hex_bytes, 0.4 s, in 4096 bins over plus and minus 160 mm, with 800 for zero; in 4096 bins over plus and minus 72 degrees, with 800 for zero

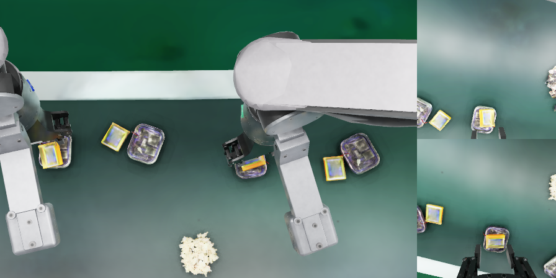R 73 808 177, -1 100 0, -95 -1 -30, 38. L -195 802 189, -1 100 0, -97 -1 -24, 33. Camera 857, 1 97 23, 100 -1 0

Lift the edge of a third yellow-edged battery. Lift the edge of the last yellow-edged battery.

7FE81680280A7FF7FD74580480E8028037FE80685D
